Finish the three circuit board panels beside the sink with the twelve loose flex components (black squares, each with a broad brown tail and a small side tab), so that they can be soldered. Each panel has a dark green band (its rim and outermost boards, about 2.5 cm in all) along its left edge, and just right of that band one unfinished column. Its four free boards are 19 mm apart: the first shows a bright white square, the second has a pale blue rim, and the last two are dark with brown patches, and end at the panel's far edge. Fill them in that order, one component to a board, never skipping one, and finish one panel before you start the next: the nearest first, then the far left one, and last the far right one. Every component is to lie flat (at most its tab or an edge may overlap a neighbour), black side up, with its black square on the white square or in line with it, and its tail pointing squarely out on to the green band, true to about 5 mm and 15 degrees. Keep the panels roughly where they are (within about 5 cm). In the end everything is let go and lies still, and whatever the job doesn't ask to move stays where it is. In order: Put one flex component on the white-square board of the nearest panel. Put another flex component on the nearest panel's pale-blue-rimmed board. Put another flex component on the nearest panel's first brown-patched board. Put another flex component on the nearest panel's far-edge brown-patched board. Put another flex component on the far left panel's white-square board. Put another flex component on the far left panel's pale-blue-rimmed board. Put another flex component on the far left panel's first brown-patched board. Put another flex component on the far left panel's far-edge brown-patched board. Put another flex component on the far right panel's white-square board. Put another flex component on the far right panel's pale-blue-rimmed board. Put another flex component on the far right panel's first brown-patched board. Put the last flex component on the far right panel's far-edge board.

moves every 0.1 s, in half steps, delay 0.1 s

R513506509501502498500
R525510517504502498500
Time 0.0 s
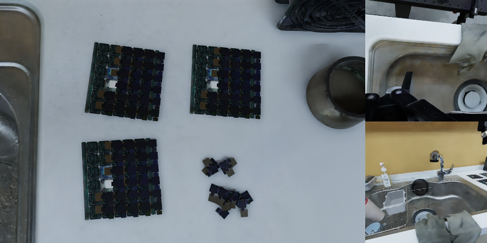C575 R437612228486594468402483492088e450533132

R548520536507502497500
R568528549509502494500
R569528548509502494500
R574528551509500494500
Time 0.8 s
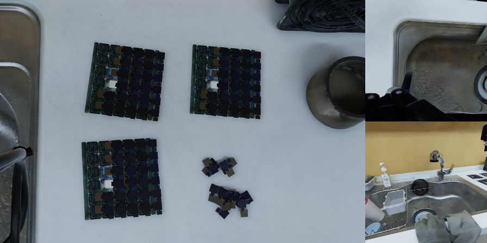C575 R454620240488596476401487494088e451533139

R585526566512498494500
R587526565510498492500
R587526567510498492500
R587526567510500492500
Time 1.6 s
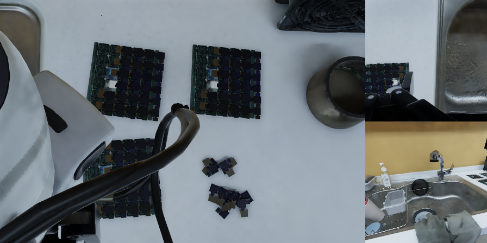C575 R476630256492599487400491496088e454534152

R590526567510498492500
R590526567510498492500
R590528567510500492500
R589528569510500492500
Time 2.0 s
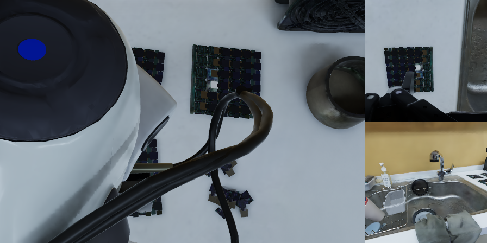C575 R488634264495600493400494496088e456535159

R582526564509500494500
R563520553505498496500
R552516548507498497500
R544512545507500497500
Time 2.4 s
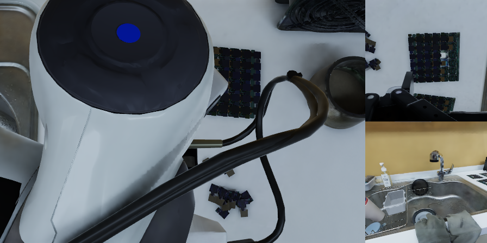C575 R498638271498600495400498497088e457537166

R541510543507500500500
R537508538507500500500
R532508534506500502500
R526506530
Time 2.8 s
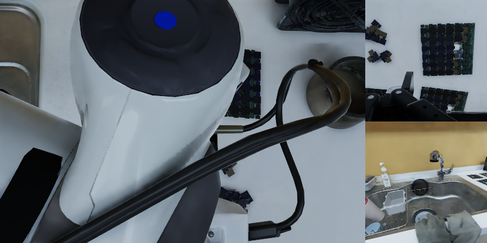C575 R503640274499600497400499498088e458539170

R521504526
R521504526506500502500
R521504526507500500500
R522504525507500500500
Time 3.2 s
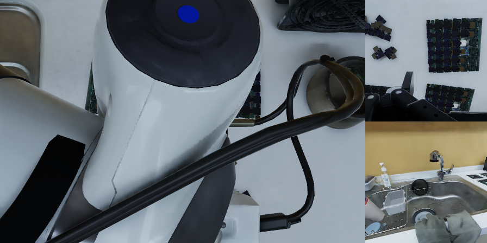C575 R505641276499600499400499498088e459540172

R519502522
R515500517
R510500517
R509498516
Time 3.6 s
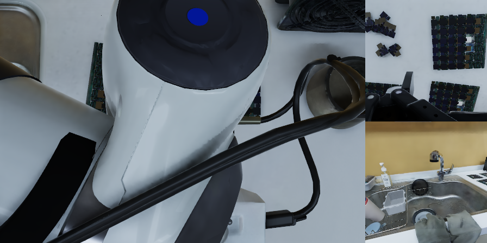C575 R507642277500600499400500498088e460540173

R507498515
R507498515
R506500512
R505500506
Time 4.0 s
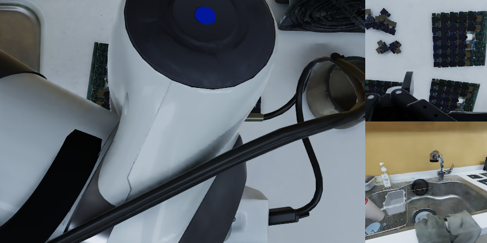C575 R507641279499600501400499498088e460541173

R502500504
hold
hold
hold
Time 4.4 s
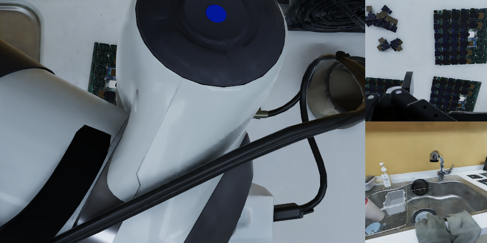C575 R508641279499600501400499498088e460541174

hold
R511510495500500500460
R523520491500498500460
R543540486500498500460
R558556479499498502460
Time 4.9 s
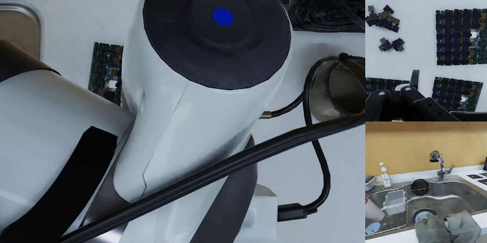C575 R511643279499600501400499497066e461542175

R554554479499500502460
R558558477498500499466
R558558477500498500476
R559560478500498500485
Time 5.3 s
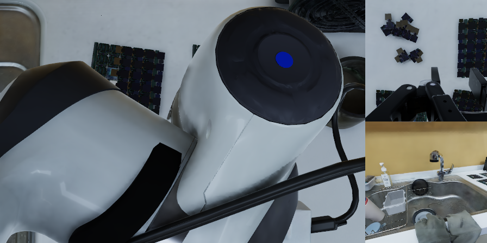C575 R520651276499600500400499497028e464544178

R563564475500498500495
R564564474
R559562478
R542544485
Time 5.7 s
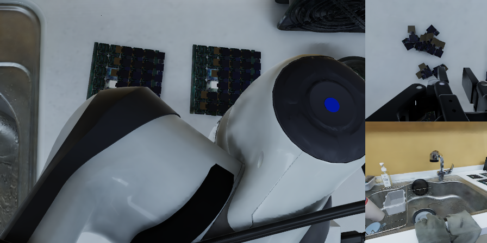C575 R531661272499600500400499496022e467547182

R535536488
R530528492
R528524495
R528522495500498500500
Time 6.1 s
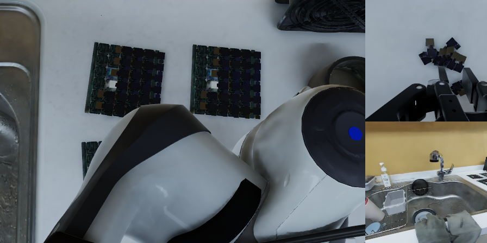C575 R536666270499600500400499496022e470549184

R524520497
R518516498
R514514500
R513512499
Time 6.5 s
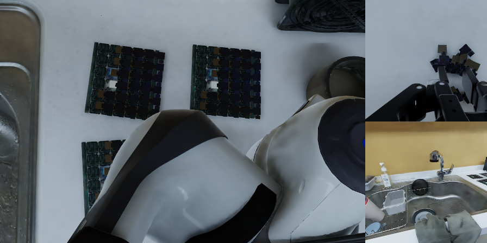C575 R539669269499600500400499495022e471551186

R513512499
R514512497
R513510499
R508506498
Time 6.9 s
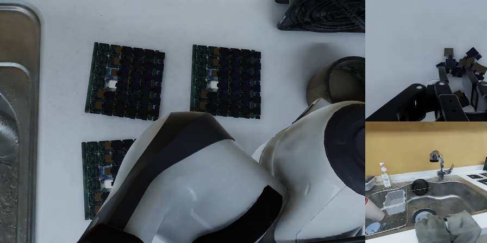C575 R541671269499600500400499495022e472551187

R504504501
hold
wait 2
R499504487502498501505
R498508474
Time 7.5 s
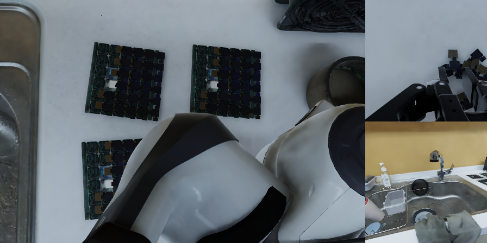C575 R541671269499600500400499495023e473552187

R498510464
R496510461
R490504462
R488502472
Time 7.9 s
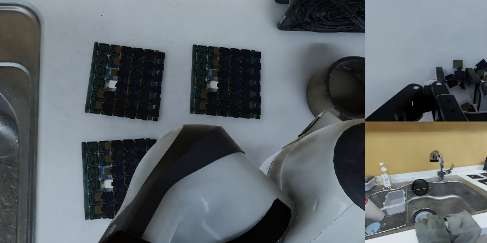C575 R543674265499600500400499495027e473552186

R486502478
R485502483
R486502485
R486500485
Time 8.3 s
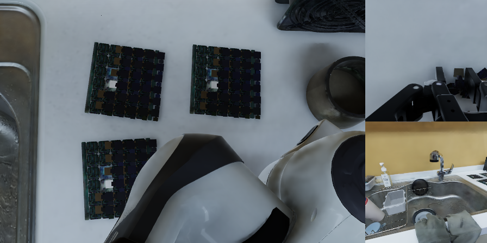C575 R543675264499600500400499495027e474552186

R486500488
R486500488
R486500488
R486502488
R488502489
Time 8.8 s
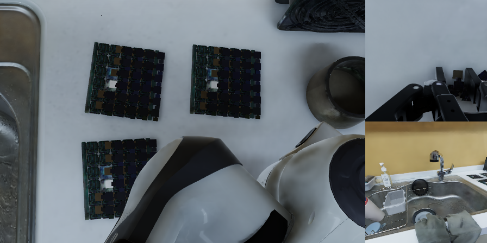C575 R543675264499600500400499495027e474552186

R488502489
R487502491
R488500492
R488500492
R488500492
R488500492
R488498492
R488498492
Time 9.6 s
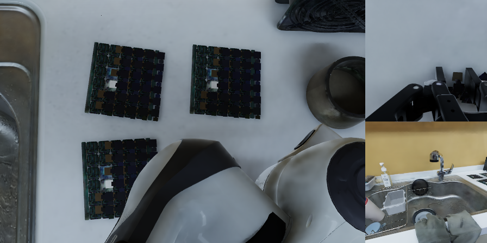C575 R543676264499600501400499495027e473551186

R488498492
R492498494
R495498497
hold
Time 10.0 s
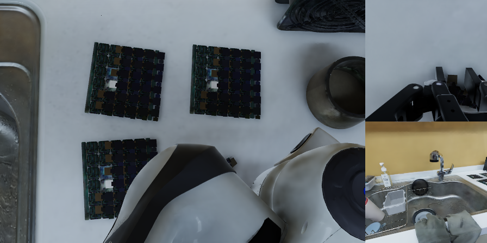C575 R541676263498600501400499494027e473551185

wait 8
R503502502498502499500
R503504502
R503504502
R503504502
R503504502
R503504502
R503504502
R503504502
R503504502
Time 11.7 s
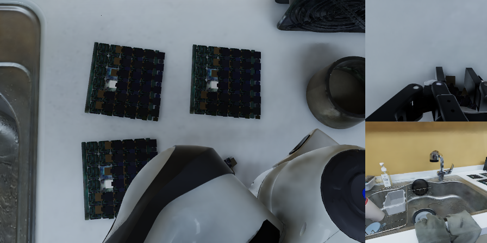C575 R541676262498600501400498495027e473551185

R503504502
R503504502
R502504501
R503504499
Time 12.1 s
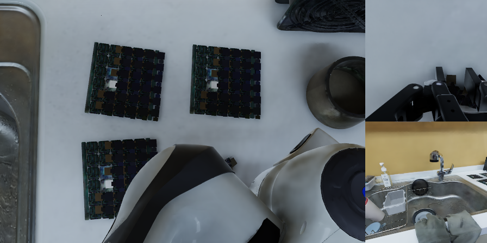C575 R541676263499600501400499496027e473551185

R501504498
R502504497
R501504496
R501500496
R501498496
R501498496
R501498496
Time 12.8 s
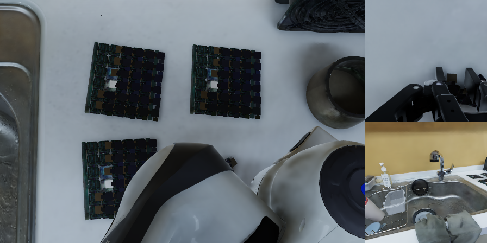C575 R542676263499600500400499495027e473551185

R501498496
R501498496
R501498496
R501498496
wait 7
R497498501500500500474
R497498501502500501474
R497498501502500501477
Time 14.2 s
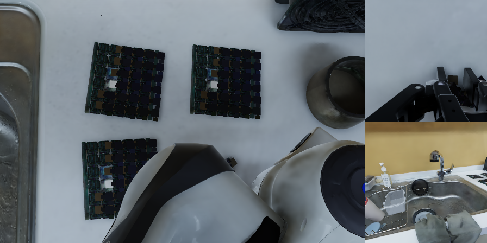C575 R541676263499600500400499495015e473551185

R499500502502500501487
R499498502503500499494
R499498502503500499494
R499498502503500499494
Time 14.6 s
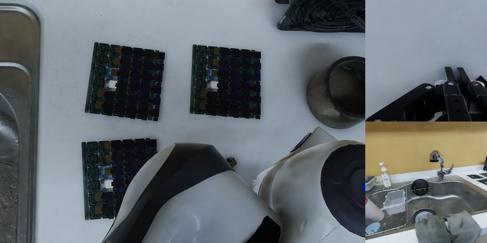C575 R541676263499600500400499495008e473551185

hold
hold
hold
hold
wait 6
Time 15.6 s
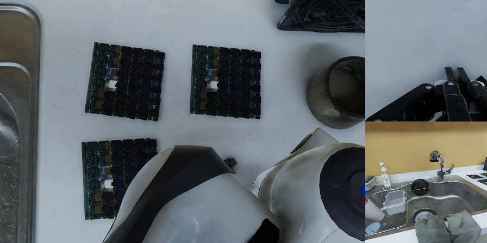C575 R541676263499600501400500495008e473551185

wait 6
R502496497
R502490494
R502478494
R502468494
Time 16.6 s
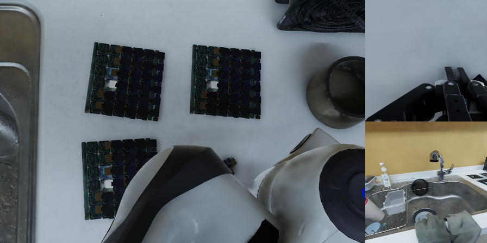C575 R541675263499600501400499496008e472550184

R493460495497516501492
R485456494496532502492
R463468494495546504492
R447480495493552503492
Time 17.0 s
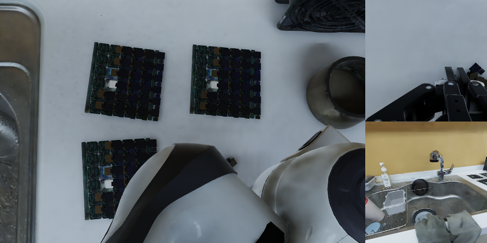C575 R540669264500600504400499507008e471548183

R431490498493554503492
R422496500492556502492
R422496500493556500492
R425496499493558500492
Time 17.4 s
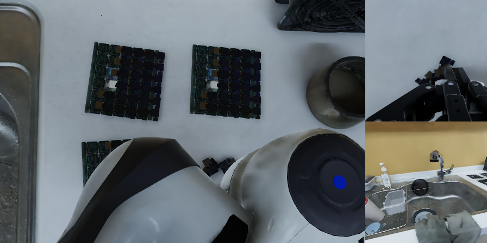C575 R530669267498600503406497533008e467546181

R430494500494558498492
R432494499495558497492
R434494501495556497492
R436496502496556495492
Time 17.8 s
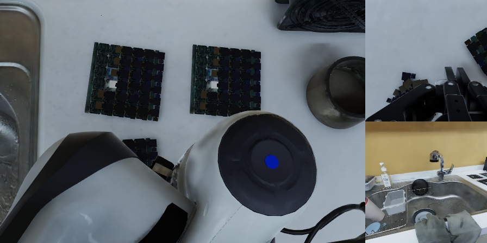C575 R517669269497600503419496559008e463545180

R436496502496556495492
R437496503496556495492
R437496503495556494492
R439496504495556494492
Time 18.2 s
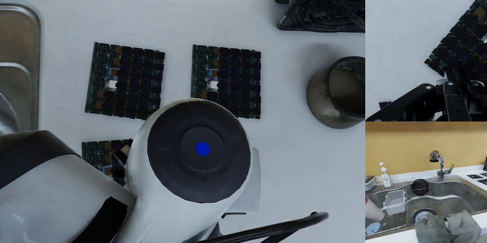C575 R506669271497600503439496579008e459543179

R442496504495556494492
R447496502496552495492
R462496498497542493492
R472496498497538493492
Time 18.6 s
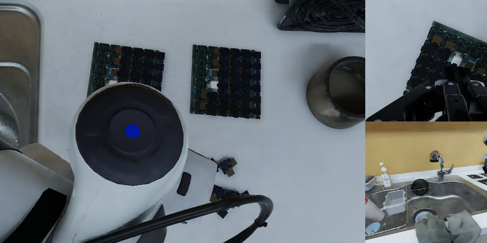C575 R496669273497600503461496592008e456542178

R479496495495536494492
R483496496495534494492
R491496496495526494492
R495500494495526494492
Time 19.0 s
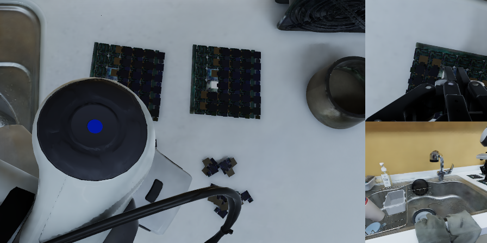C575 R491669274498600503476497597008e455542177

R497504493495530494492
R497508493495534494492
R499508494496528495492
R503510495497518493492
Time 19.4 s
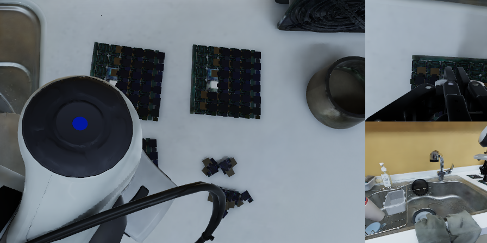C575 R489670274498600502490497599008e454542177

R508512496497510493492
R509510497497506493492
R509506497496504495492
R510504500496504495492
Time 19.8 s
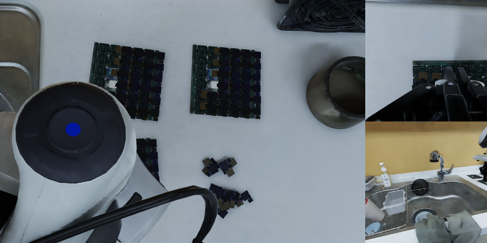C575 R489671273498600503493497600008e454542177

R510504500496502495492
R510504500496502495492
R507504500496502495492
R507504500496502495492
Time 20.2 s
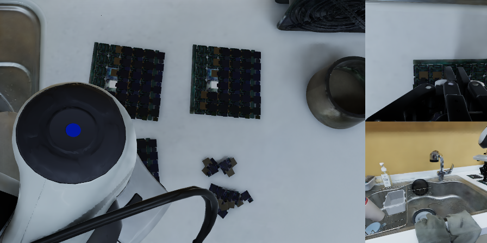C575 R490671273499600502494498600008e453542178

R504502501
R503502502
R504500505
R502498504
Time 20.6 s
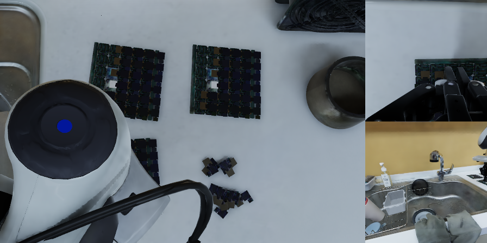C575 R490671273501600501495499600008e453542178

hold
hold
hold
hold
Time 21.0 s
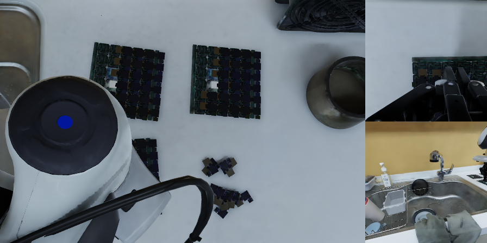C575 R490671274501600501495499600008e453543179

hold
R498506499
R498512499
R497516501
R497514501
R496512502
R497510505
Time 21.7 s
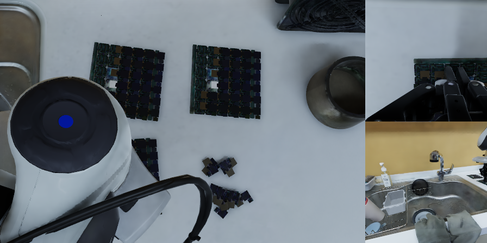C575 R491673273501600500495500600008e453543180

R495508507
R495506507
R495506507
R494504508
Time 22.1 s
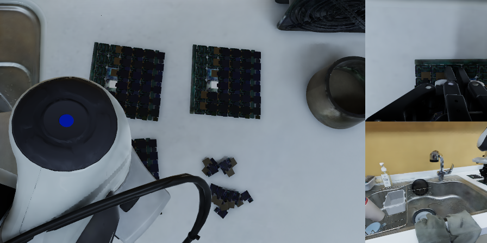C575 R491674273502600499495501600008e453543180

R494504508
R494502508
R494502508
R495502507
R495502507
R498502506
hold
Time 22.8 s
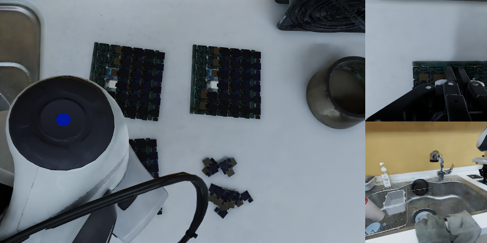C575 R490674274501600500495500600008e453544181

hold
hold
hold
hold
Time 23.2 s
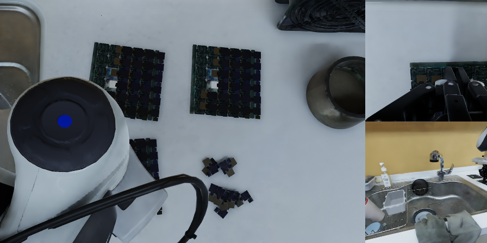C575 R490674274501600501495499600008e453544181

hold
hold
hold
hold
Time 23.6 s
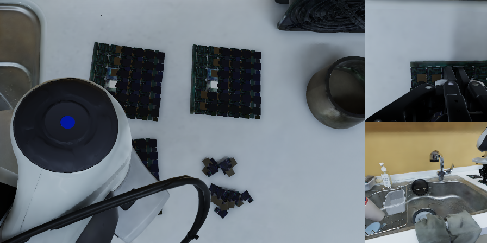C575 R490674274501600501495499600008e453544181

R498500499500498500524
R499500497500498500524
R499500497500500500523
R499500497500500500514
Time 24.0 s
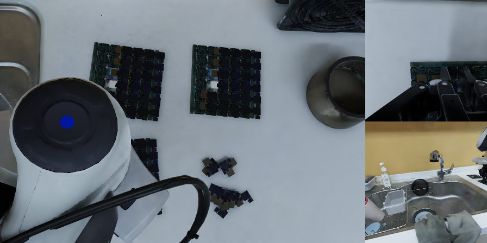C575 R490674274501600501494499600027e453544181

R499500497500500500505
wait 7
R500490500
R500484500
R500472500
R498464499
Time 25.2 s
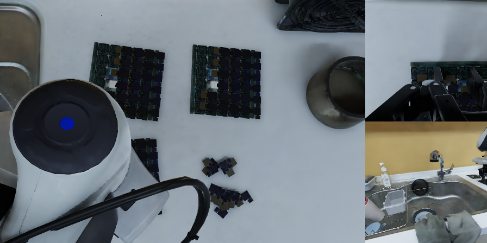C575 R490674274501600502494499600032e453543180

R504460498498484499500
R511460495497466501500
R523470494496454499500
R533478494494448498500
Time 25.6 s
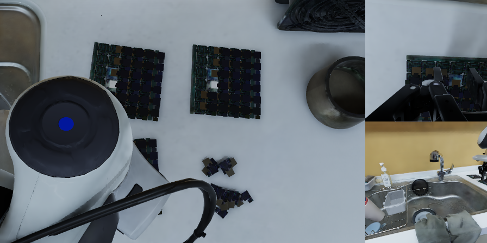C575 R491669275500600504482496598032e454542178

R544486496492446497500
R546490500492444497500
R551494504492442497500
R553498507491442499500
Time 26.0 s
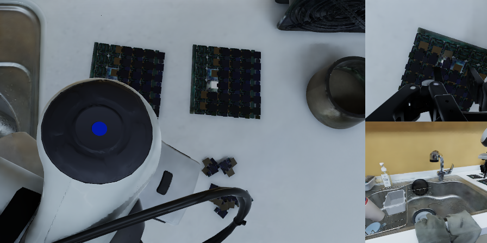C575 R496667275500600505455495589032e456542178

R554502510489442498500
R553504512491444499500
R551504514491444499500
R550504515491444499500
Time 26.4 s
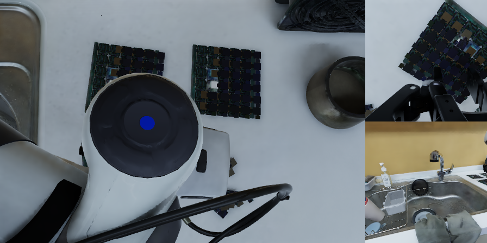C575 R504667276500600505431496573032e458544180

R550504515491444499500
R550504515493444500500
R550504515493444500500
R550504515493444500500
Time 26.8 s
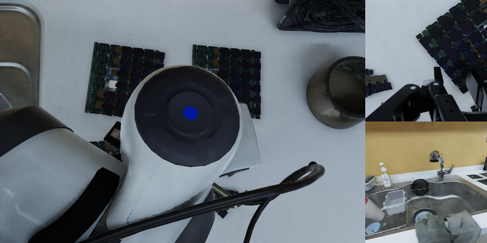C575 R511667277500600504414498550032e461546182

R550502515493444500500
R549502517493442500500
R549504517493442500500
R549504517493444500500
